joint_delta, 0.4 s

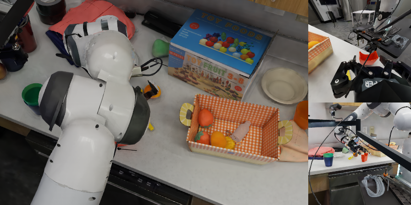R joints 16 56 27 -76 -31 67 -1, 425 217 72, -53 -68 -51, -79 62 -1, 88. Camera 66 -216 1060, 42 36 -84, 66 -76 0

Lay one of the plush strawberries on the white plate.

R441414506469557509496499
